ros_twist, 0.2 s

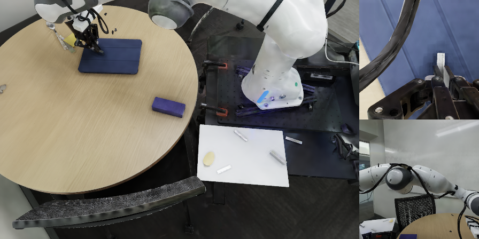R 673 -189 39, -31 8 -95, 39 92 -5, 10. Camera 268 542 848, 3 -45 -89, -100 -7 0

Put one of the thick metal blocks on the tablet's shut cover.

twist: {linear: {x: 0.001, y: 0.001, z: -0.014}, angular: {x: 0.00, y: 0.00, z: 0.00}}
gripper: {position: 0.000}
